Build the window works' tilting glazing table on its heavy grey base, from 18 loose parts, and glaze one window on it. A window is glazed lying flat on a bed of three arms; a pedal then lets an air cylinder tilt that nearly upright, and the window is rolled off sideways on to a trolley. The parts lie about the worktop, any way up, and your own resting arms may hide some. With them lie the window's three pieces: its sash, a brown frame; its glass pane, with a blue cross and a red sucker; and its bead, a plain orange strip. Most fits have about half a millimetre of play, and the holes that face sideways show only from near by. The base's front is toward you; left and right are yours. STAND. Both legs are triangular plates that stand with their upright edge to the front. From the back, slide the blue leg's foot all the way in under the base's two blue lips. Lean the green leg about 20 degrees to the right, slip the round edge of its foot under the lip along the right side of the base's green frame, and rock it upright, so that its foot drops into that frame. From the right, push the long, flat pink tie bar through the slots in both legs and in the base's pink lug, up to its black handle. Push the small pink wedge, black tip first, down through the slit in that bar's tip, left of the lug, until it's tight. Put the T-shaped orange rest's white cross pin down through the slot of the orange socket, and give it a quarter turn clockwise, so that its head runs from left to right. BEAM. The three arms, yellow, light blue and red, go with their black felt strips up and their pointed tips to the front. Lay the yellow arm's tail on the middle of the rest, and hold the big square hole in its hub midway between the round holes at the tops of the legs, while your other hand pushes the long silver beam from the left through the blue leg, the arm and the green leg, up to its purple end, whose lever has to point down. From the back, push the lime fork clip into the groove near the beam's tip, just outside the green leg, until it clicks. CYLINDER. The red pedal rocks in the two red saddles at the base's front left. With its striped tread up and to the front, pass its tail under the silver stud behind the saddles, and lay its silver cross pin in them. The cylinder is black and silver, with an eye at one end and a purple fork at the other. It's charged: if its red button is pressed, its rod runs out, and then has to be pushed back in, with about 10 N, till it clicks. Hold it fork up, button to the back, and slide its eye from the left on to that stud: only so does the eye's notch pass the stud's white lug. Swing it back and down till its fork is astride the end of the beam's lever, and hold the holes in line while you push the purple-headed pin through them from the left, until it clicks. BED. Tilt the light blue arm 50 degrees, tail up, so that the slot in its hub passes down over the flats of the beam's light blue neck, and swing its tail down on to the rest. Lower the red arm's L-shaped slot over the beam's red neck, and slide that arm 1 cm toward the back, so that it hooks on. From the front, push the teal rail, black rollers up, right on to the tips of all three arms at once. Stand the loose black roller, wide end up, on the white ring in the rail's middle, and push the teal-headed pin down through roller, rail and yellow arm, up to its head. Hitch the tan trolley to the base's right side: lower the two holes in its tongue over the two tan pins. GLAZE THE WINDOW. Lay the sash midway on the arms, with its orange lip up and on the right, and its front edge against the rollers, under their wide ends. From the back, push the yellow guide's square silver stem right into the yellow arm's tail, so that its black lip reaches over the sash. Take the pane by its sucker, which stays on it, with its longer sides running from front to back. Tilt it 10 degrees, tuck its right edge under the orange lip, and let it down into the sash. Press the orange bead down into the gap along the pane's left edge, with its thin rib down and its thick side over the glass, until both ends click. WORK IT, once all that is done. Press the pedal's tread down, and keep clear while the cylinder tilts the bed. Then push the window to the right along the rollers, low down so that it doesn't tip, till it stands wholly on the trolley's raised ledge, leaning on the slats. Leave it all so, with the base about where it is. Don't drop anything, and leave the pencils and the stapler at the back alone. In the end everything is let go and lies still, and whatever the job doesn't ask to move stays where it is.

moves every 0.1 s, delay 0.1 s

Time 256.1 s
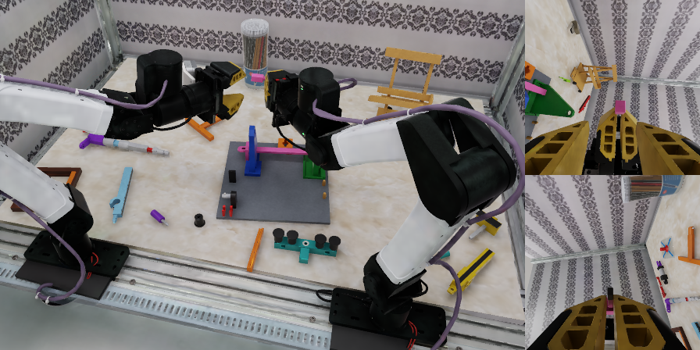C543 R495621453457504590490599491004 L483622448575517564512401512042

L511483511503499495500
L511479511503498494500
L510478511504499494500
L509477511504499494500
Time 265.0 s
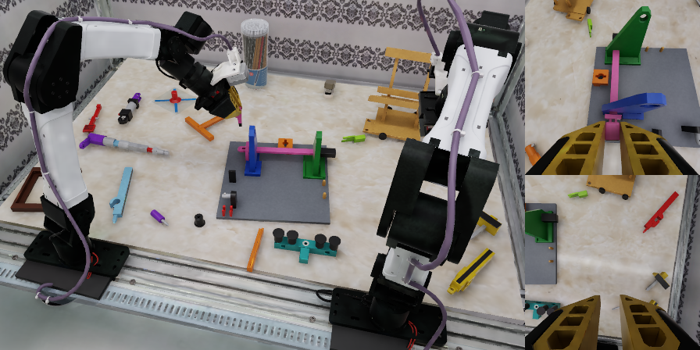C543 R571626414507589544600495493016 L480650462570571498495502400011

R490497488497498505500 L502526499497503499490
R490497489498499505500 L502525498497502499490
R489496490498499505500 L501525497496502499490
R489496490498499505500 L500524495496502500490
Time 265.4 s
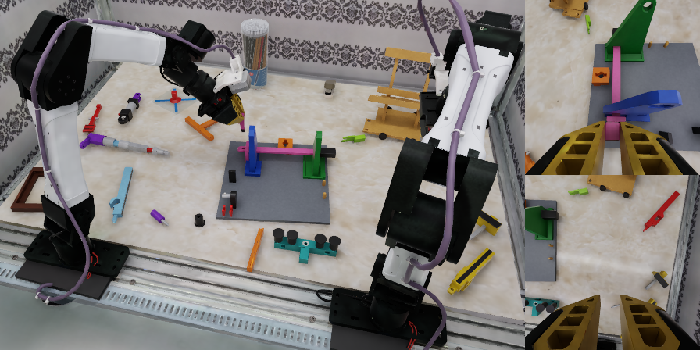C543 R571626413507590544600496494016 L481655463571571498494504400011

R491497491498499504500 L500523495495501500490
R493500493498500503500 L500520495495501500490
R496501495 L499521494495501500490
R498501498 L499521493495501500490
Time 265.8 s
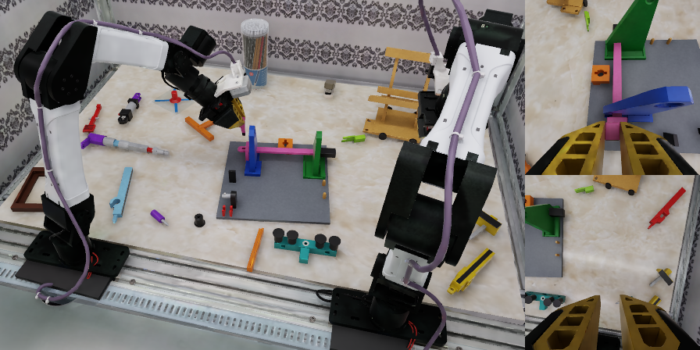C543 R569625411504590542600499495016 L481657463571570498494504400011

L499521493495501500490
L499519493495501500490
L499516493495501500490
L499515493495501500490
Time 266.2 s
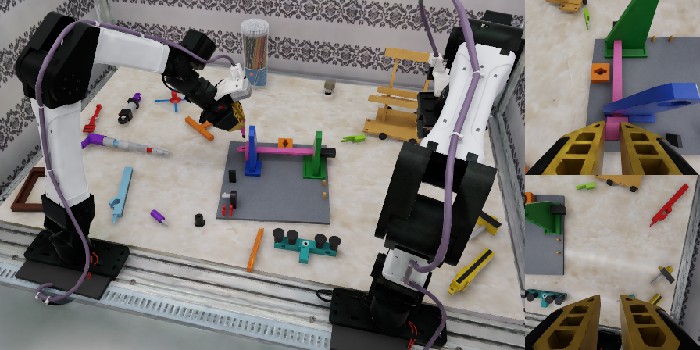C543 R568625411503591542600499495016 L481659463571570499494504400011

L499514493494501501490
L498515493494501501490
L498513493495501501490
L498508495496501500490
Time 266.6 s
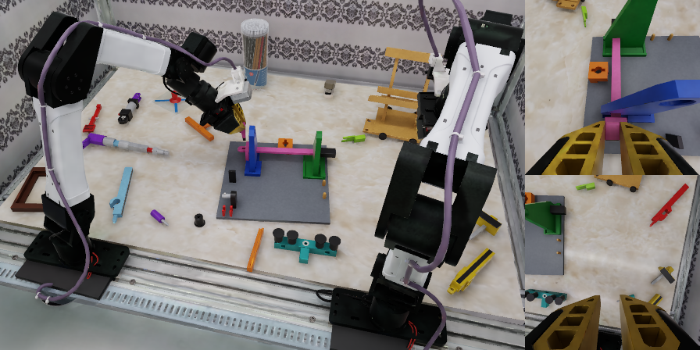C543 R568625411503591542600499495016 L481662462571571496493501400011

L499502498
hold
hold
hold
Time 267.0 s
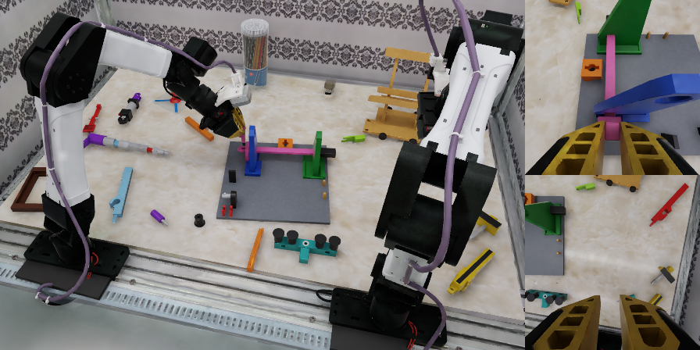C543 R568625411503591542600499494016 L481662461571570494492499400011

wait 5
L500502501501499501490
L499505502
L499505502
L499507502
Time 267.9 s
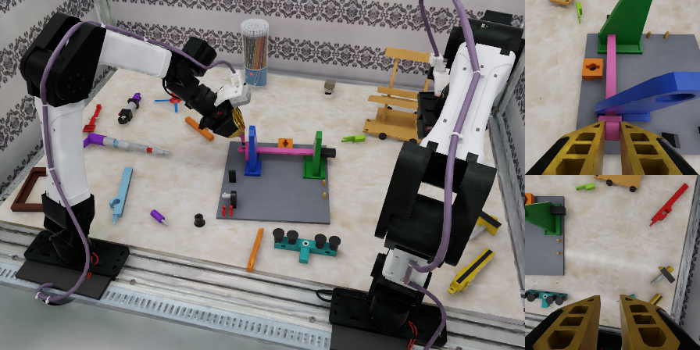C543 R568625411503591542600499494016 L481663461571570494492499400011

L499508503
L499507503
L499506503
L499504502
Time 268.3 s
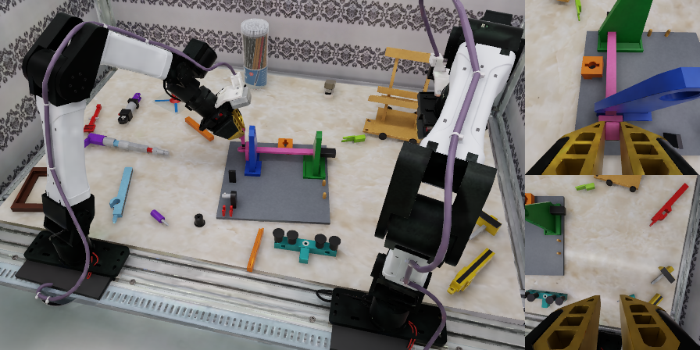C543 R568625411503591542600499494016 L481664461571570494492499400011

L499503502
L499503502
L499503502
L499503502
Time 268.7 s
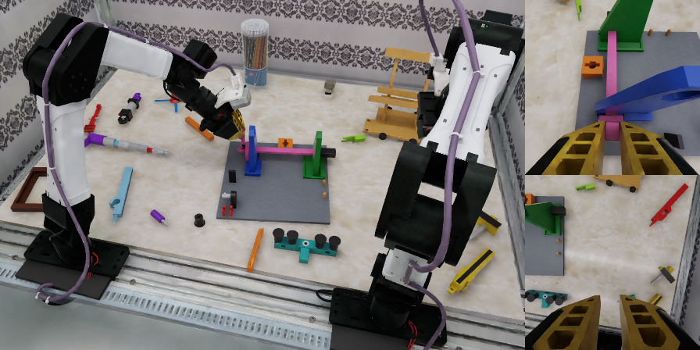C543 R568625411503591542600499494016 L481664461571570494492499400011

L499502502
L499501502
hold
hold
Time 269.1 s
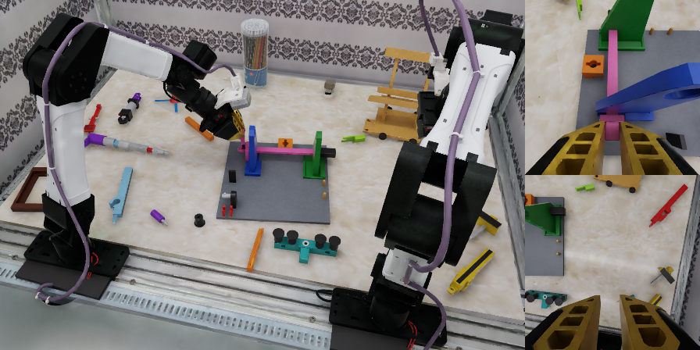C543 R568625411503591542600499494016 L481665462571570495493500400011

hold
hold
hold
L500502499500499500490
L500503499
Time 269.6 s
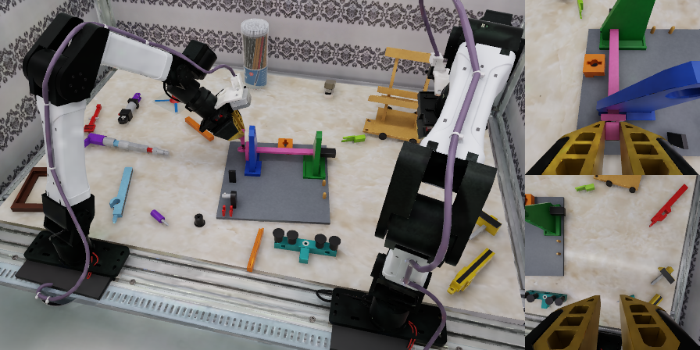C543 R568625411503591542600499494016 L480665462571571495493500400011

L500505500
L501503501
L501505500
L501508499
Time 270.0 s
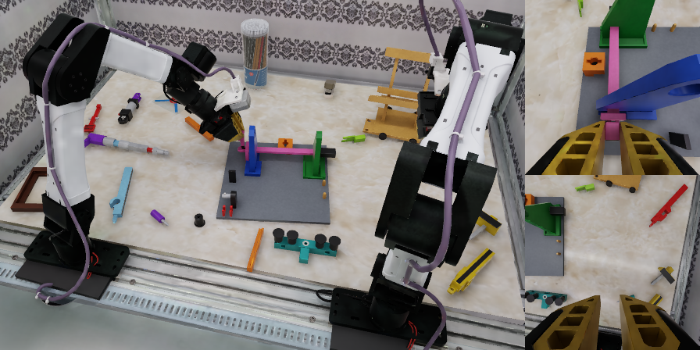C543 R568625411503591542600499494016 L480666462571571496493501400011

L501510499
L501512499
L500510499
L500507499
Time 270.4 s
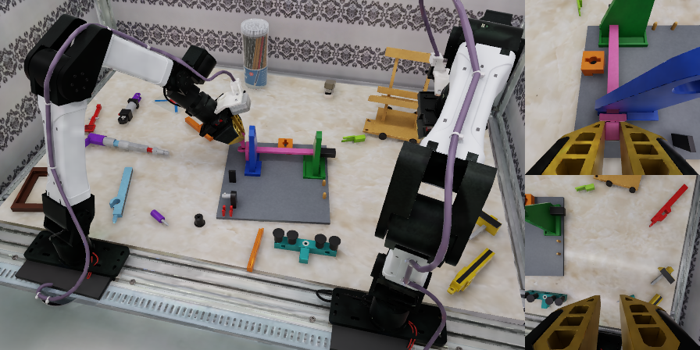C543 R568625411503591542600499494016 L481668462571570496493502400011

L500505499
L500505499498498502490
L500504499498498502490
L500504499
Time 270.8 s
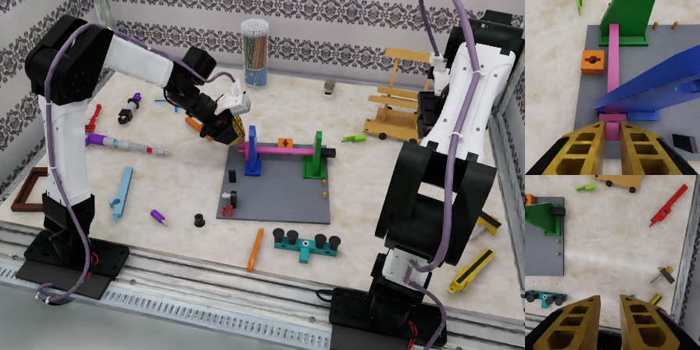C543 R568625411503591542600499494016 L481668462572570496494501400011

L499503499
L499503499
L499503500
L499502500
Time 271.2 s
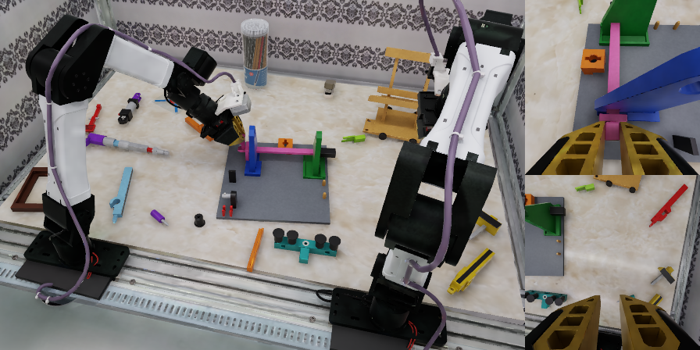C543 R568625411503591542600499494016 L481669462571570496494500400011

L499502500
L499501499
hold
hold
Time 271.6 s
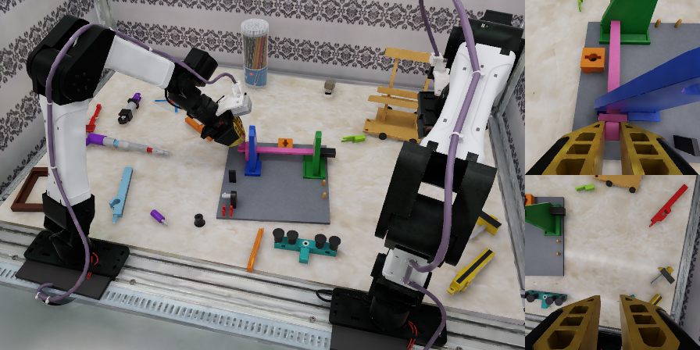C543 R568625411503591542600499494016 L481669462571571496495500400011

L499504499
L499509499499501500490
L497513498498501501490
L496515497498501502490
L493515495498500504490
L490517494497500505490
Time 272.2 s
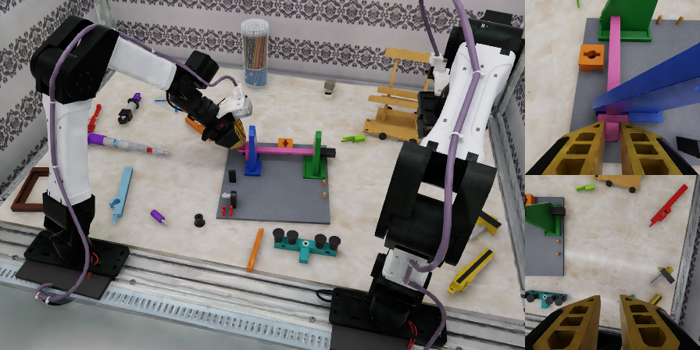C543 R568625411503591542600499494016 L481671462570571496494499400011

L489519493496500506490
L489520492496500506490
L492515494497500504490
L494511495498500503490
L496508496499501501490
L497505497500501500490
L498503497
L499501498500502499490
L499502498
L499502499
L499502499
L499502499
L499502499
L499502499
L499502499
L499502499
L499502499
L499501499
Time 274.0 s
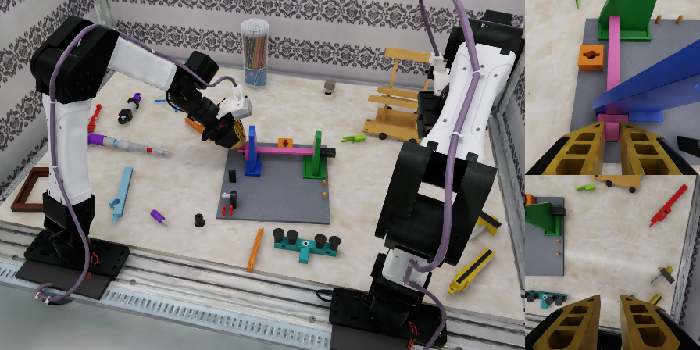C543 R568625411503591542600499494016 L481671462571570495493500400011

hold
L499501499
L499501499
R498497510500497500510 L499501499500500500525
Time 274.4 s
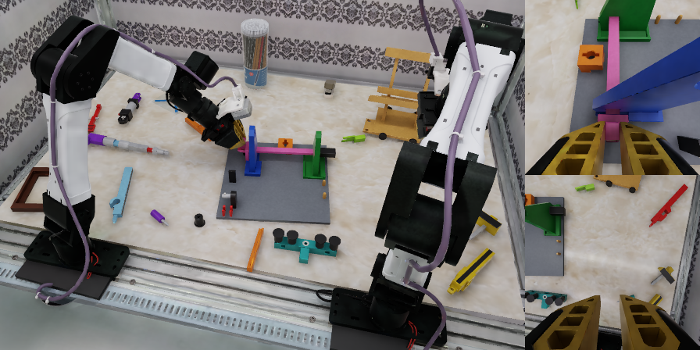C543 R568625411503591542600499494016 L481671462571570495493500400011

R497495520500495500510 L499501500500500500525
R494492533501493500505 L500500500500500500519
R492492539501493500500 L503493503
R492492538502494499500 L504490503
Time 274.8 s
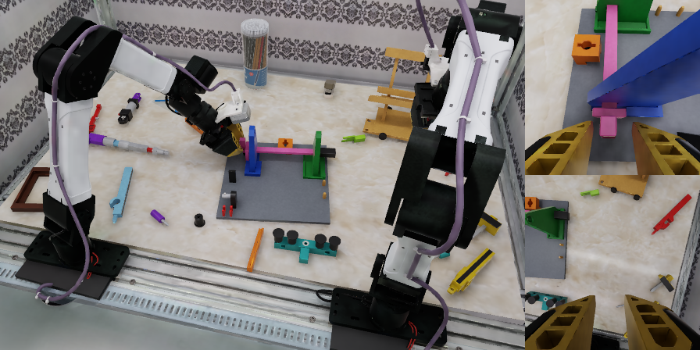C543 R567624419500591542600499502025 L480674461570571494493498400035

R490493539502495499500 L504490503
R488495539502495500500 L504490503
R486496542503495500500 L504490503
R491498529502497500500 L504490503
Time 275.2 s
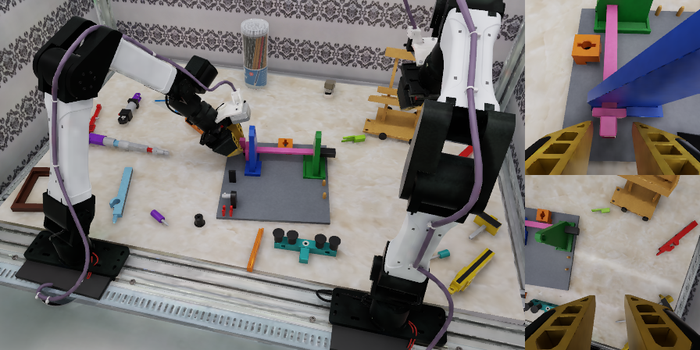C543 R563622432497590543599499510025 L480674461570571494493498400035

R488499529502497500500 L500487503
R485500532502496500500 L496484503
R479501540503494500500 L492482502
R485503529502497500500 L493483502
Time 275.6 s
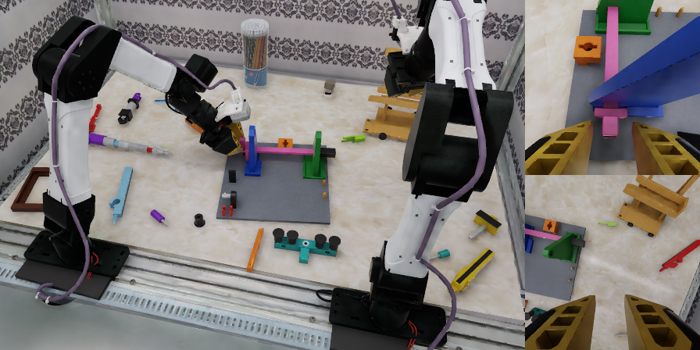C543 R558622442494590544599498517025 L479673462569572494493498400035

R484503527502497500500 L492481500
R482503529502497500500 L491482498500501499500
R476504537502495501500 L488481496
R472509538502495501500 L488481498
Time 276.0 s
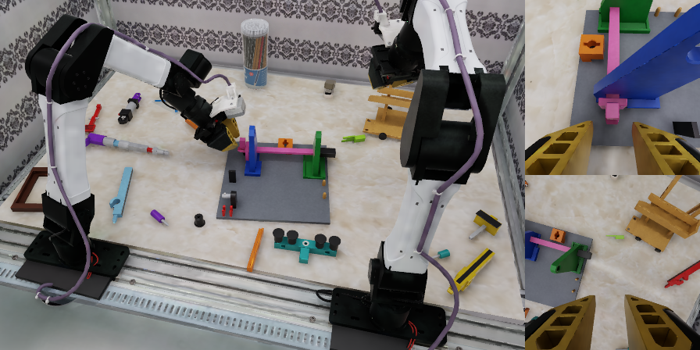C543 R552623451492589544597498522025 L476670462569572495494499400035

R471511536502495501500 L489481498499500499500
R470511534502495501500 L491481499
R469510534503495500500 L489480501499497499500
R468512533503495500500 L486479503499494500500
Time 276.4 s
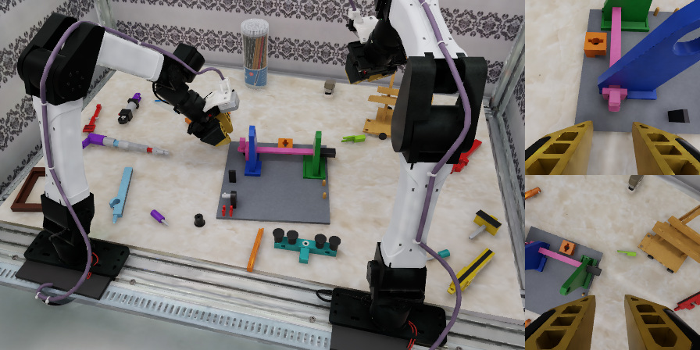C543 R542627462488589544595498530025 L472667463568573496495498400035

R467514531502496500500 L483478505499492501500
R466515530502496501500 L478477507498488503500
R465516529502496501500 L473478508497485505500
R464517526502496501500 L469478509496482506500
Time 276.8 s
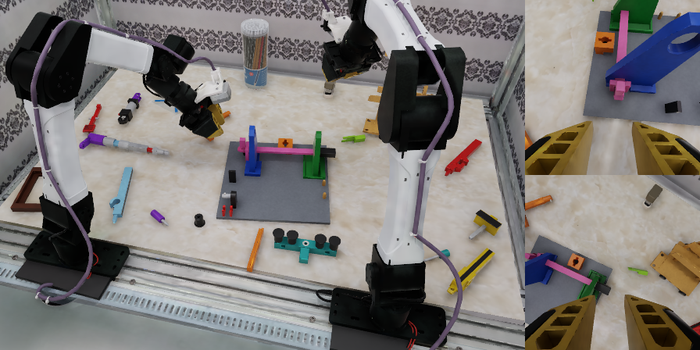C543 R531632470485589544593498537025 L466661465567574501504498400035

R463517525502496501500 L467477507495481507500
R462518523502496501500 L466478505494480507500
R462518523502496501500 L465479503494480507500
R462520520502496501500 L464479500494480507500
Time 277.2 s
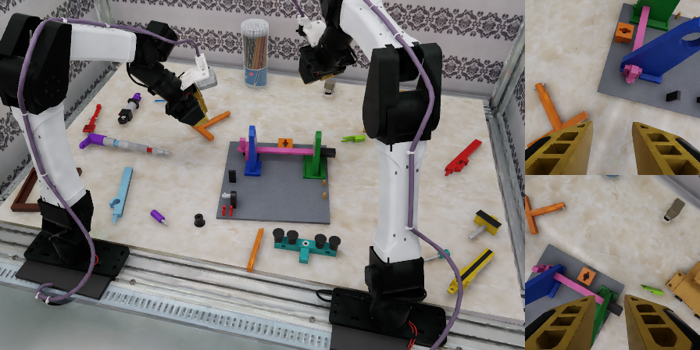C543 R519638476481588543590498543025 L457655468562578510521496402035

R461521519502496501500 L464479499495481506500
R461522517502496501500 L465479498495481506500
R460522517502496501500 L465479497496481506500
R460523515502496501500 L466480495496481506500
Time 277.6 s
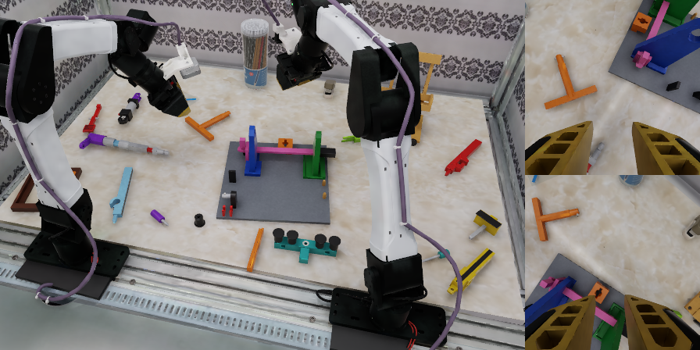C543 R506644480478588542587498549025 L446649468555582517538493408035

R460523514502497501500 L465480494496481505500
R460524511502497501500 L465480492496481505500
R459525510502497501500 L465480491496481505500
R459526509502496501500 L466481489496481505500
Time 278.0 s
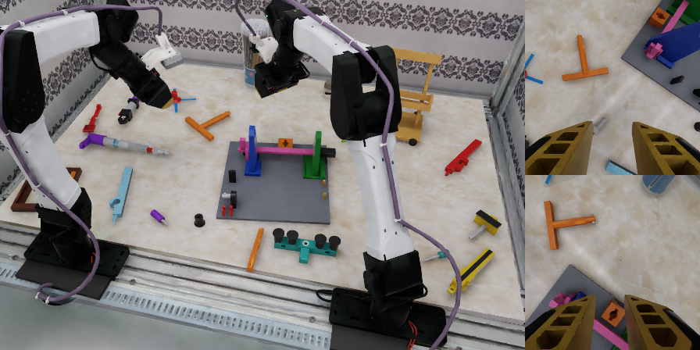C543 R494652482475587542584498554025 L436643467548585523553493415035

R459526508502496502500 L467481487496481505500
R460527506502496502500 L466482486496480505500
R461527504502497501500 L467483485496481505500
R460527502501497501500 L465482483497480505500
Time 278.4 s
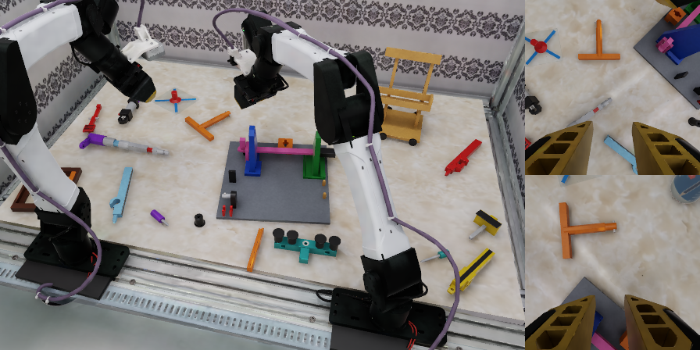C543 R482660483472587540581498559025 L427637463540587528567494426035

R460528500501497501500 L464480480497479505500
R469523500 L470484482498482504500
R473523499501498501500 L472484482498482504500
R476521500501498501500 L474486482498483504500
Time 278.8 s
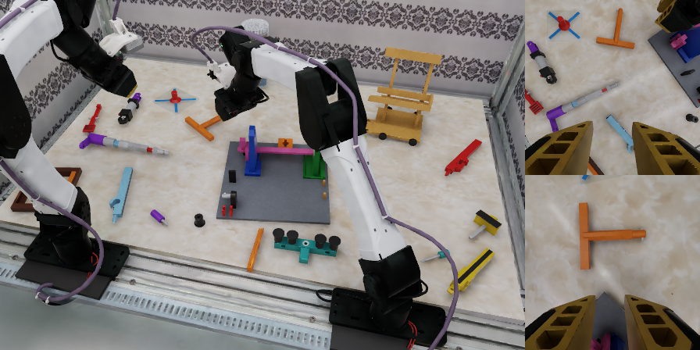C543 R471666481470587539578499563025 L418632458531589533578496438035

R481517502 L479489486498486503500
R481517500 L480490486499487503500
R482516499500499500500 L482491487499488503500
R485514500 L484493489500489502500
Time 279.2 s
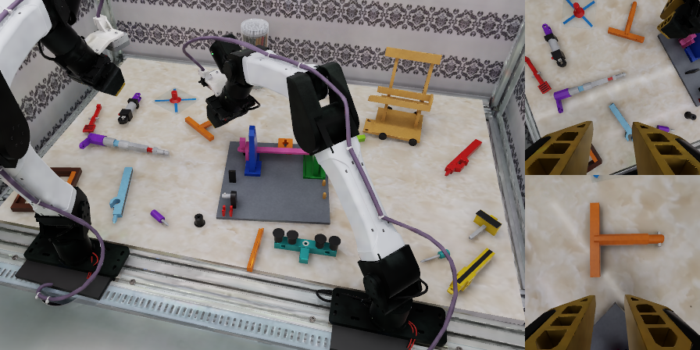C543 R466670481469587538576499565025 L413629455526590535584497446035

R486514499 L486492490500490502500
R488515499500500500500 L488493491500490502500
R490514499 L489494492500491502500
R489514499 L489494493500492502500
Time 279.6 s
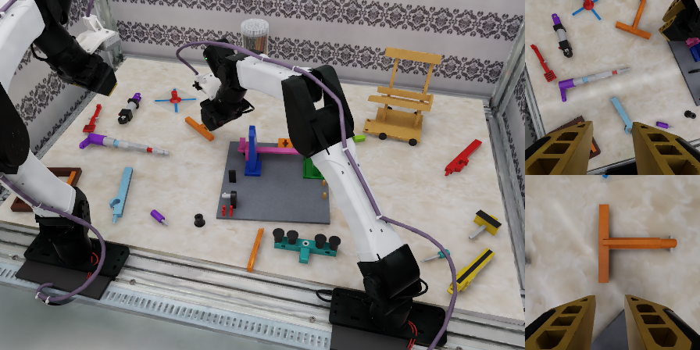C543 R463672480468587538575499566025 L410627452522590536588498452035

R490514499500500500500 L489494493501492502500
R491514499 L490494494501493502500
R493513499 L491494494501493502500
R495511500 L491495494500493502500
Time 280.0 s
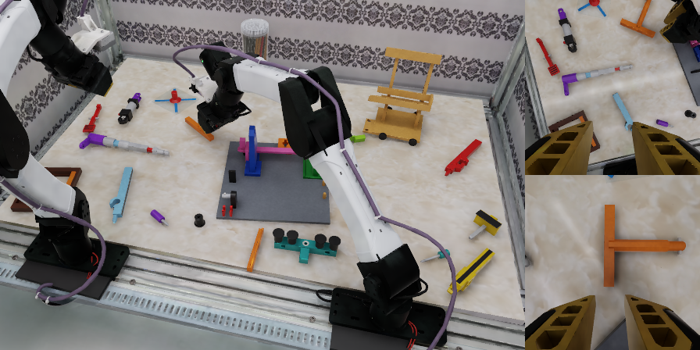C543 R461673479467587538574499567025 L408626450520591537590499456035

R496509501 L492495496500493501500
R496509500 L493496497501494501500
R496510500 L494497498501495501500
R497508500 L495497499501496501500
